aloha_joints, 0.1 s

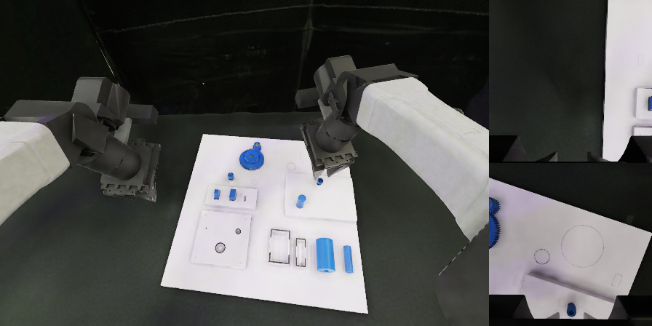R joints 6 130 116 -61 -1 -1, 459 -196 59, 26 4 -97, 13 -99 0, 29. L joints -9 118 102 -56 0 0, 425 180 86, 31 -5 -95, -17 -99 0, 35. Camera 182 -21 533, 57 -1 -82, -7 -100 -4
[-0.161, 2.058, 1.785, -0.979, 0.005, 0.004, 0.47, 0.113, 2.265, 2.018, -1.058, -0.010, -0.010, 0.39]

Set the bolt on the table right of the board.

[-0.161, 2.058, 1.785, -0.979, 0.005, 0.004, 0.47, 0.113, 2.273, 1.965, -1.005, -0.011, -0.010, 0.39]
